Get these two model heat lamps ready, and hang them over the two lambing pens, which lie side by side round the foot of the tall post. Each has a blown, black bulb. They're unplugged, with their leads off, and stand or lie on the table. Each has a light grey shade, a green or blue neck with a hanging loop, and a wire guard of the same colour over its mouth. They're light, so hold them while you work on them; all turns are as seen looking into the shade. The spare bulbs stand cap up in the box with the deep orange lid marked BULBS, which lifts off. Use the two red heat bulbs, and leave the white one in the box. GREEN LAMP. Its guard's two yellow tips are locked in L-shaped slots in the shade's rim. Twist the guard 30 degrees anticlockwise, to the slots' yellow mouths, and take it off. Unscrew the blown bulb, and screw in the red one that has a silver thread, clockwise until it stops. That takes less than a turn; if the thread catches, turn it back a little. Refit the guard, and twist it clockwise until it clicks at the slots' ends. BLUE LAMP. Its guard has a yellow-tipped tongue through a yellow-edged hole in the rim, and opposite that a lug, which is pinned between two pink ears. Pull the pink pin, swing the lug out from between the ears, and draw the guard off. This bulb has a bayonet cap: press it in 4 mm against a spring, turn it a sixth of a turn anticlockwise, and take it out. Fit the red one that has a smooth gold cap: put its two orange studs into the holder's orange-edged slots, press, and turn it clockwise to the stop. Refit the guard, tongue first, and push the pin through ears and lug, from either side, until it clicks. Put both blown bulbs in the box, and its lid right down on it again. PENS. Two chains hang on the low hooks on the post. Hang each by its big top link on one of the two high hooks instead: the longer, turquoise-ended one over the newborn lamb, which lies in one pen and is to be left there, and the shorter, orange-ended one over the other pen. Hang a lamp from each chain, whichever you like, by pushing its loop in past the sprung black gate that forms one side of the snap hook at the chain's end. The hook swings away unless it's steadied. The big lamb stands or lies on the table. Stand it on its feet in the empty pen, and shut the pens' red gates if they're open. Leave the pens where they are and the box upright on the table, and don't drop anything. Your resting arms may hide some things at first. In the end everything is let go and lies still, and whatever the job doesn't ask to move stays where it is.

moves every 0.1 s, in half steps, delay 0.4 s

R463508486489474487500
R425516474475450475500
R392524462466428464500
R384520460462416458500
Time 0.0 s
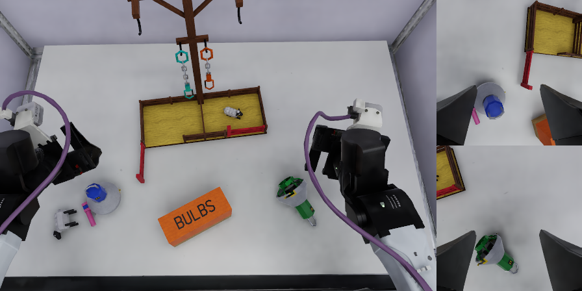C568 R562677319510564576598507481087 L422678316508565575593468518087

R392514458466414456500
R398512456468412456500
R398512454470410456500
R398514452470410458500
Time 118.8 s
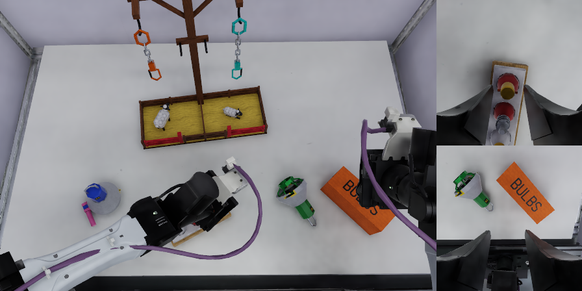C568 R573665295499587550600502498048 L496705293554576537558498419043

hold
hold
hold
L500498500500498500460
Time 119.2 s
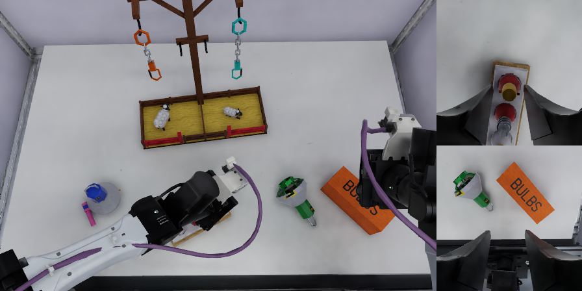C568 R573665295499587550600502498048 L496706294553577537559498419043

L500498500500498500460
L500498500500498500471
L500498500500498500475
L500498500500498500475
L500498500500498500475
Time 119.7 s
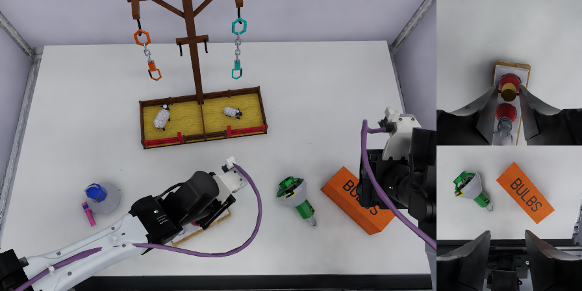C568 R573665295499587550600502498048 L496706294553577537559498419028

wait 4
R460498504513478513500 L500466498
R421494508529458528500 L500434498
R387492512542440540500 L498408502493486480490
R371482517552428545500 L496388506488470457490
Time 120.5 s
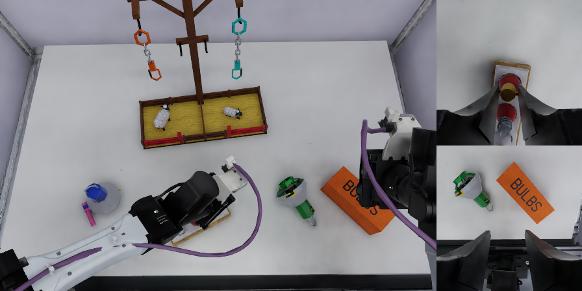C568 R573665295499587550600502498048 L496706294553577537559498419026

R366476525556422547506 L496394506480456433490
R364476529556420545506 L494408508472450420490
R364474527556416545506 L498430502465452412490
R364470525558416545500 L508432502463454406490
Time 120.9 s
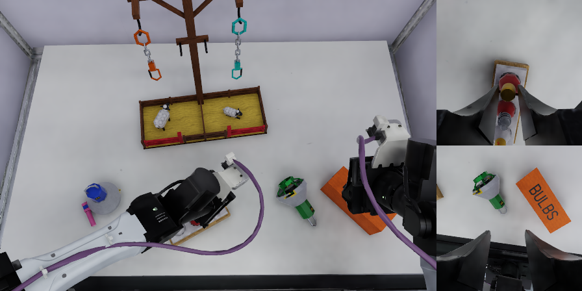C568 R564666294481581556598513514048 L496701294552576538562497422026

R367464521562414543500 L518418505463460398490
R367460517564414544500 L520402509466462392490
R369458515564412542500 L519392511468468388490
R371458513562412541500 L517386511468474386490
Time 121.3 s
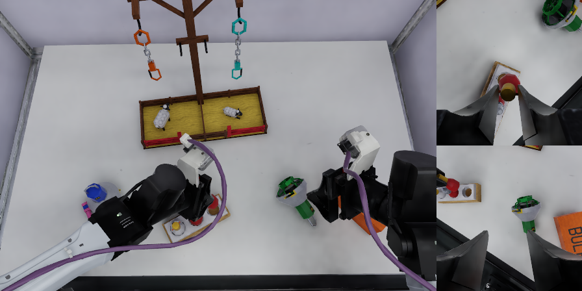C568 R546666296445561558582527550054 L491691296562563547576467444026

R375462511562412539500 L515382511468482384490
R380464506562412539500 L512376509470488382490
R416466499553434529500 L506370506470496380490
R454468494539458520500 L504370504472502380490
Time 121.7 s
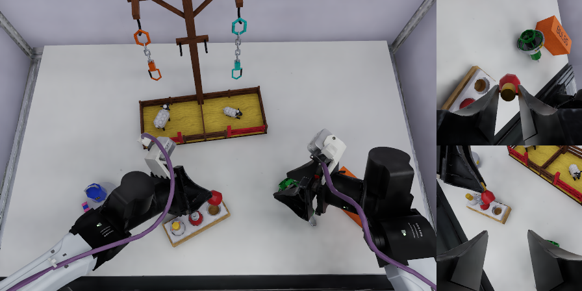C568 R527664298416535541551526582055 L491686297572543554564428472026

R485472489527478511500 L504394500483506411490
R493478488520486507500 L504414492495510440490
R497488490512490505500 L503426486506510462490
R497492490508494502500 L501446488509508476490
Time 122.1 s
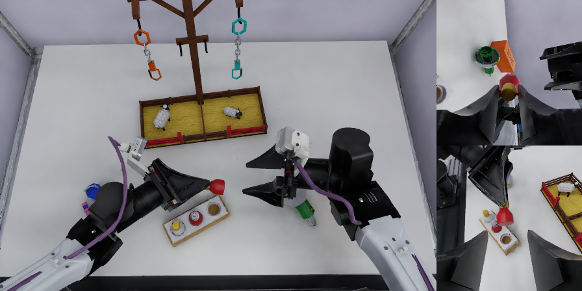C568 R511662300402515513515513598055 L491676300579515560523403495026

R498496492506496502500 L501468490507508486490
R498500494 L501480490506506492490
R498500494 L500488492506506496490
R500502496 L500496494
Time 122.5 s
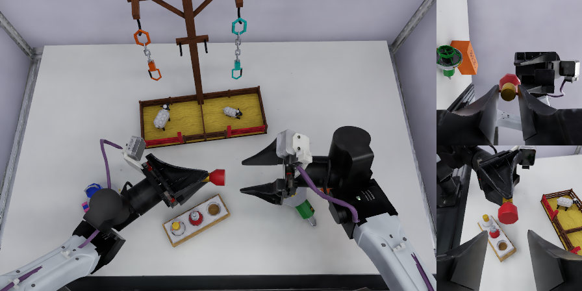C568 R509659299401510508509505599055 L492667301580497560494400503026

hold
L500504500
L500506500
L500504502
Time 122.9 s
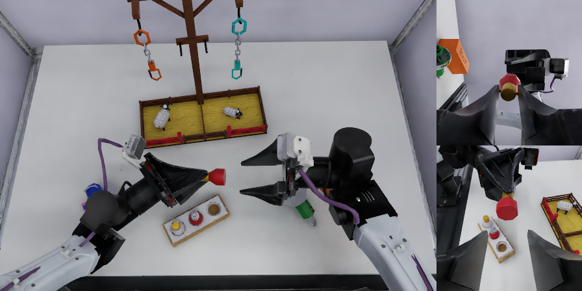C568 R509659298401509507507503600055 L492664300581492558489401500026

L500504502
hold
hold
R478502501516502497500
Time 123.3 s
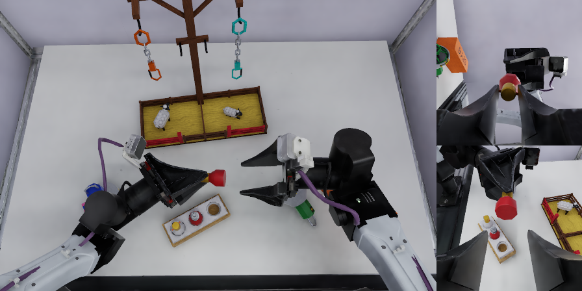C568 R509659298401509507507503600055 L492663300582491557489401500026

R454504500536504492500
R434504502534504494500
R429502514528508496500
R454500528516512499500
R475502527510510499500
R485500517506504500500 L506502492
R487498509 L509502486500506500490
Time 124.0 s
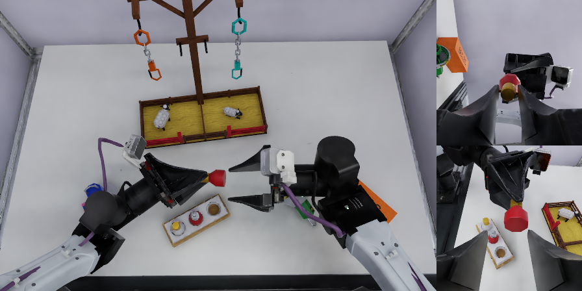C568 R502660295401511505504492600055 L491664300582491557489401500026

R487498509 L511500487500508500490
R487498509 L509500486500508500490
R490498507 L509500486500508500490
R490496505 L511498485500508500490
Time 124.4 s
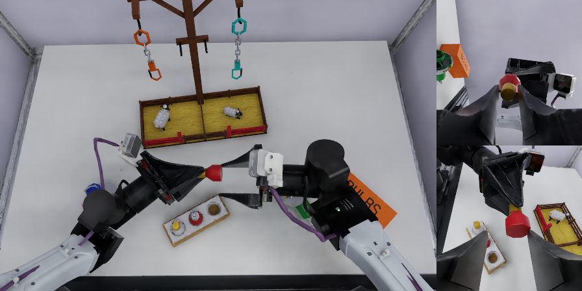C568 R499660297401512510509488599055 L490664302579491560490401500026

R492494502 L511496483500510500490
R492494502 L511496483500510500490
R492494502 L511496481502510500490
R492494502 L511496481502510500490
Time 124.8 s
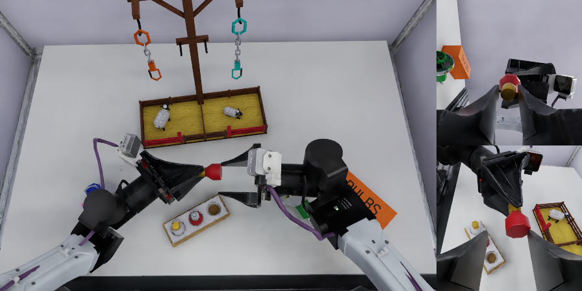C568 R499661298401512511509488599055 L490664303578492562490401500026

R492494502502498502460 L511496481502510500490
R492494502502498502460 L511496481502510500490
R490494495502494502460 L511494483502510500490
R489494489502492502482 L511492485502510498490
R491494489502492502488 L513492481502512500490
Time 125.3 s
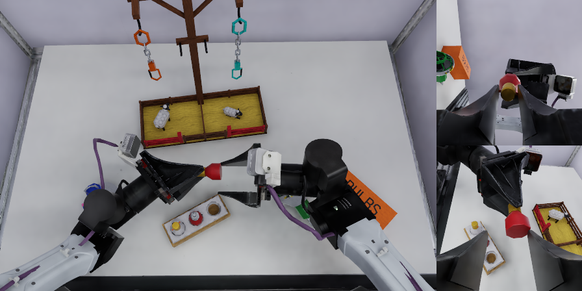C568 R499661299401512512510487599050 L490664303578492562490400500026

R490492493502494502500 L515492477502514500490
R492492494502494502500 L515492477502514500490
R492492494502494502500 L515492477502514500490
R492492494502494502500 L515492477502514500490
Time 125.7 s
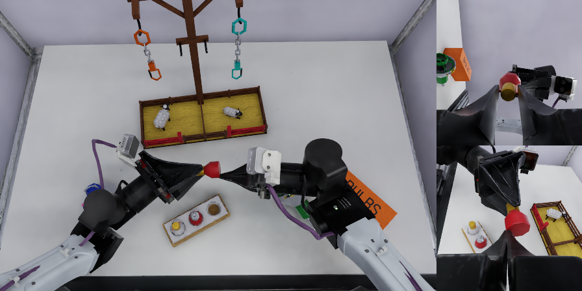C568 R499661299402512513511487599000 L489665304577493563490400501026

R492492494502494502500 L515492477502514500490
R492492494502494502500 L515492477502514500490
R492492494502494502500 L515492477502514500490
R492492494502494502500 L515492477502514500490
R492492494502494502500 L515492477502514500490
R492492494502494502500 L515492477502514500490
R492492494502494502500 L515492477502514500490
R506492492 L515492477502514500490
R516490493 L515492477502514500490
R525490491 L515492477502514500490
R530488494 L513492481502512498490
R526490497 L509490484502510498490
R526492495502502500540 L502488494
R526494495500502500540 L496488506
R526496495498502498540 L493488510502494498490
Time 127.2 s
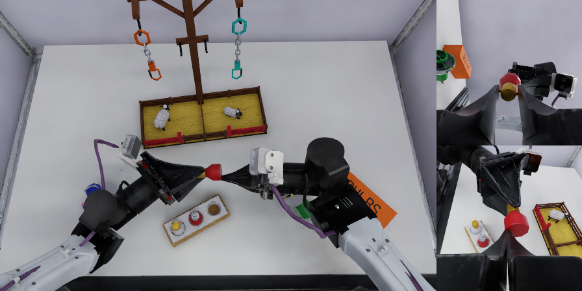C568 R500661298401511510508488599000 L490665302579493560491400501026

R527500491496500498522 L489488519502488496490
R528502492494500498518 L487488523502488496490
R528500496496502498509 L489488521502488496490
R524498495 L491488518502490496490
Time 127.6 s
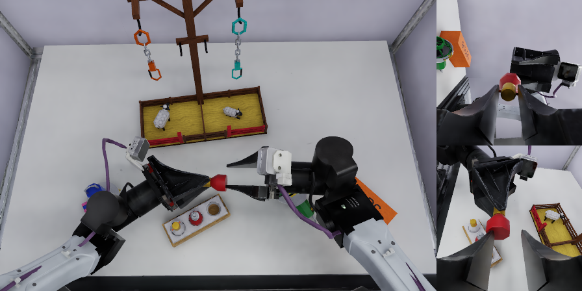C568 R502659298401510510508485598040 L493665298584494553491400502026

R520498495 L493488516502492496490
R518498497 L493488512502494498490
R516500499 L496490508
R516498499496504500500 L498490504
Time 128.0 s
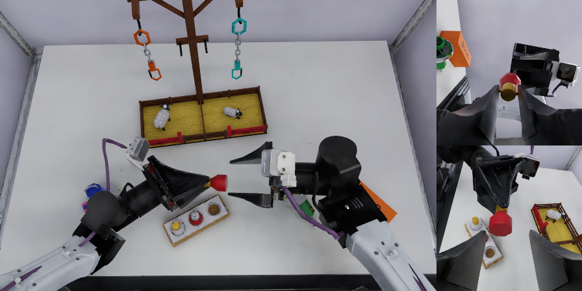C568 R504659298401510509507485599060 L492665298584494554491400502026

R516498499496504500500 L498494502
R514498499 L498496498
R508502496
R502504496
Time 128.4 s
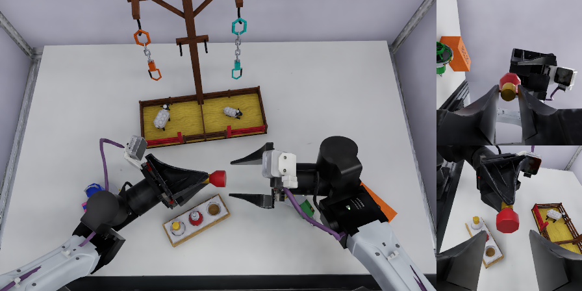C568 R504659297401511508507485599060 L492665300582493557491400501026

R500506498
R500504500 L502504498
L502504500
L502504500
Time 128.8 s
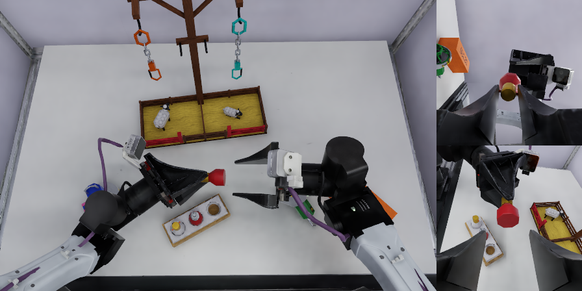C568 R506659297401510510508485599060 L492664300582492557490401500026

L502504500
L502504500
L502504500
L502504500
L500504500
L500504500
L500506500
L500506500
L500504500
L500504500
L500504500
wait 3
R486500503500496500500
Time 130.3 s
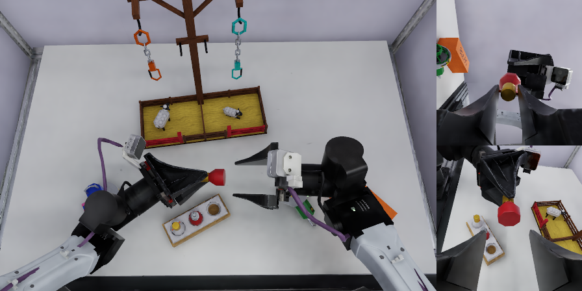C568 R506659297401511510508486599060 L492664300582492557490401500026

R474502505502492500500
R470502504502490500500
R476494505504492500500
R484482503506494502500
R488474503510496503500
R490472503510496503500
R484474505510496503500
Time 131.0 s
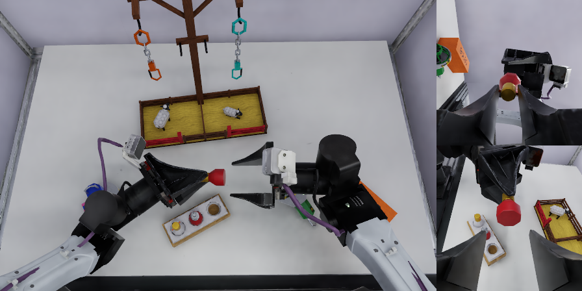C568 R504662298401512507506489599060 L492664300582492557490400500026

R476476505510498503500
R478482505508498502500
R480490505
R481492509
R483492509
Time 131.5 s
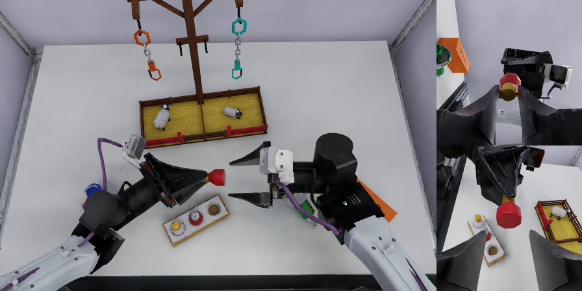C568 R503661298401512506505488599060 L492664300582492557490400500026

R481492509
R481492511
R481492511
R485490511
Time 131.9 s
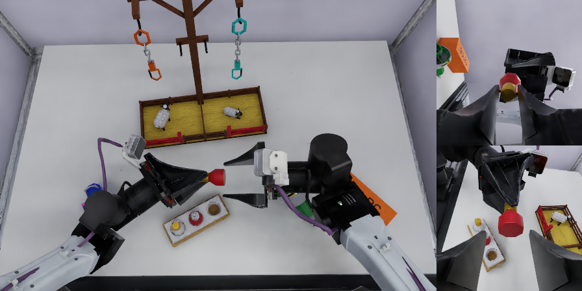C568 R500661297401511505503486599060 L492664300582492557490400500026

R491488512
R493486510
R493486510
R494486508
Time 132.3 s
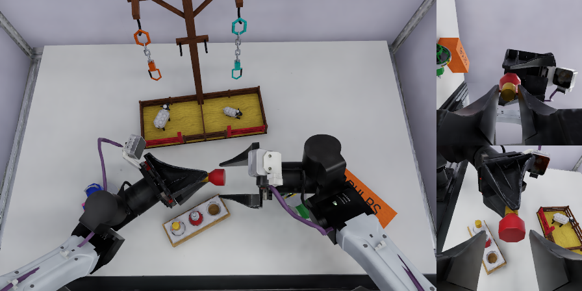C568 R498662297401511504503487599060 L492664300582492557490400500026

R496488508
R498494504
hold
hold
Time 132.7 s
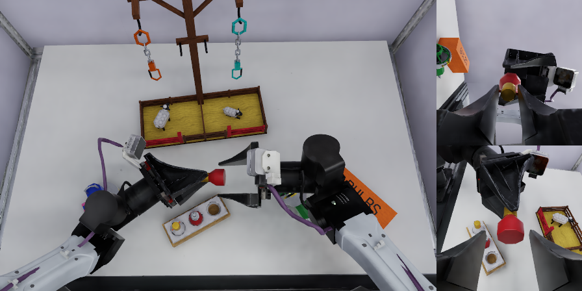C568 R498661298401511505504486599060 L492664300582492557490400500026

hold
hold
R500500500500500500460
R500500500500500500460
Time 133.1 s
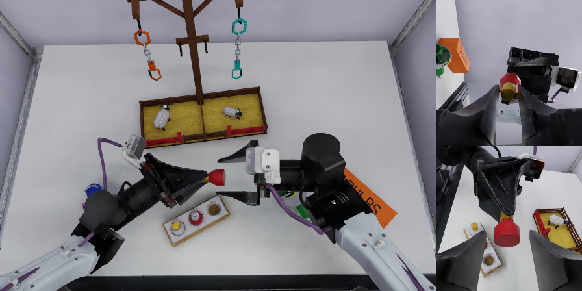C568 R498660298401511506505485599060 L492664300582492557490400500026

R500500500500500500460
R500500500500500500469
R500500500500500500469
R500500500500500500469
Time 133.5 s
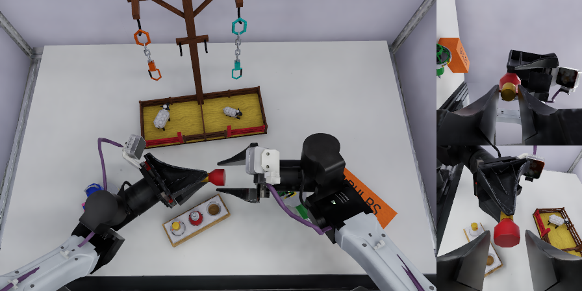C568 R497660298401511506505485599040 L492664300582492557490400500026

hold
hold
hold
hold
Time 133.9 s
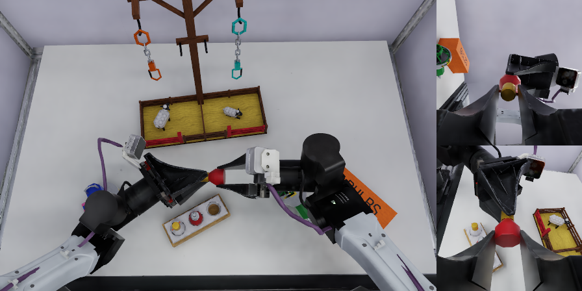C568 R497660298401511506505485599032 L492664300581492557490400500026

L500502500500500500521
L500502500500500500521
L500502500500500500519
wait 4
R546506506498508492490 L471502478
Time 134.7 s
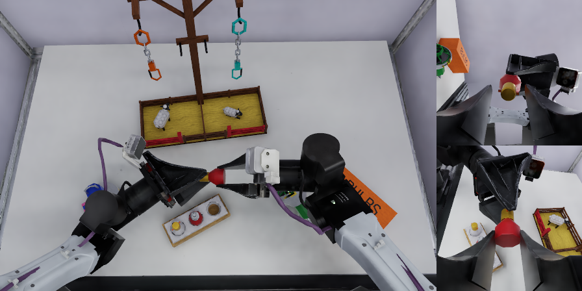C568 R497660298401511506505485599032 L492664300582492557490400500046

R591514515497516486490 L442506459
R622538533494534464490 L417506439
R632552543493544448490 L411492433
R622572543490542427490 L445492451
R624598543483540413490 L476506471496506502500
R632616543475532399490 L501516488490508503500
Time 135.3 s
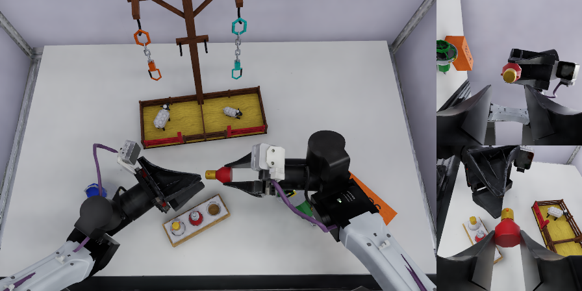C568 R504662301402515512511487599032 L486667297581494559491400501046

R642626544468524392490 L504522496488506503500
R642620534464510388490 L502518498490504503500
R645610528462498388490 L500514500490502501500
R643598520460484392490 L500510500494500502500
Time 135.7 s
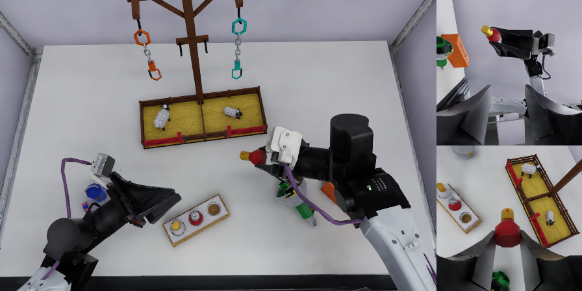C568 R519667312415542533528482594032 L477663290580488558488401495046

R641588516454474393490 L500506500
R634586505453468405490
R626584499451466415490
R595586481461474440490
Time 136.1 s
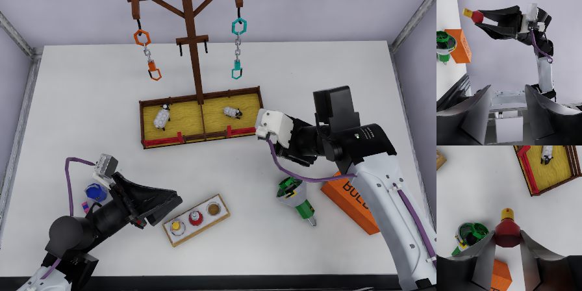C568 R536683323450581529526482595032 L477665290582491557489401499046

R568582474472482462490
R544580468483490479490
R530584472489492489490
R523572481492494494490 L500496498
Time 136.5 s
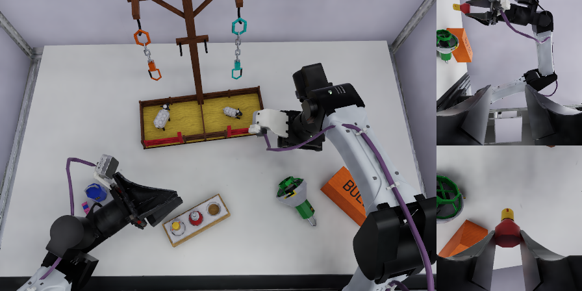C568 R550698331487599510509491599032 L477666290582492557490401501046

R517556487494496496490 L500496498
R517534489494496498490 L500496498
R517520485494498498490
R517516479490498497490
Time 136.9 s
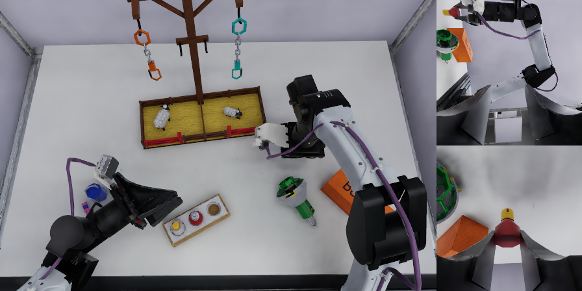C568 R555710328497600502504498600032 L477666290582492557490401501046

R517516475488498495490
R517516473488498495490
R518516471486498495490
R517514473488498497490
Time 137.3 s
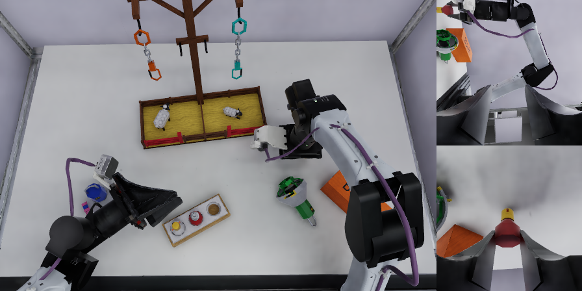C568 R555714330497600505503495600032 L477665290582492557490401500046

R513510479490498497490
R509504484492498498490
R503500488
R501500490
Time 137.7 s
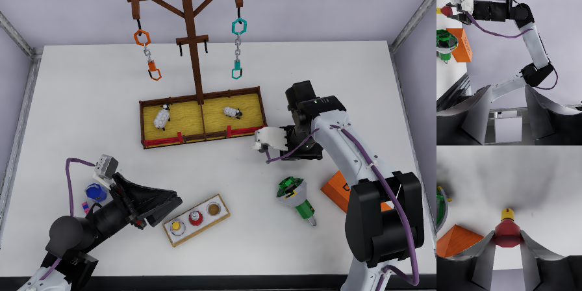C568 R556715329498600504503497600032 L477665290582492557490401500046

R500500494
hold
hold
hold
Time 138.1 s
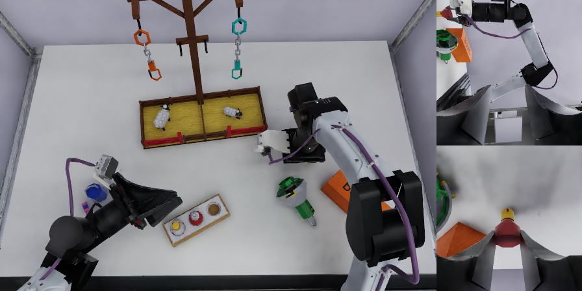C568 R557716327499600500502500600032 L477665290582492557490401500046

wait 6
R498500502502500500523
R498500502502500500523
R498500502502500500521
hold
R500500504
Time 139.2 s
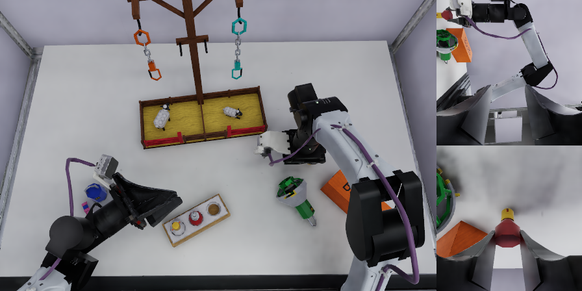C568 R558716327499600499502501600032 L477665290582492557490401500046

R500500504
R500498504
R500458502 L506520496510500529500
R500418500 L512540493521500555500
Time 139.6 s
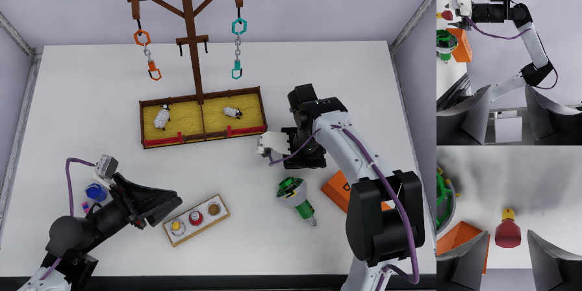C568 R558716326499600499502501600054 L477665290582492557490401500046

R507386480508528504500 L514554493532502580500
R514368463518554509500 L518558499537506592500
R524370433525582513500 L514574503537510600500
R532376422529598516500 L508590502534514606500
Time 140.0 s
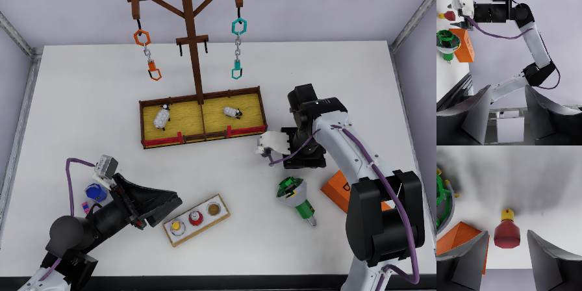C568 R558715326499600499502501600054 L477667289582495557495400499046

R533394414527608521500 L502592498534520606500
R531406416527610525500 L500590500536526606500
R529414417526612529500 L496584498538532604500
R527412417526612533500 L494576498539538600500
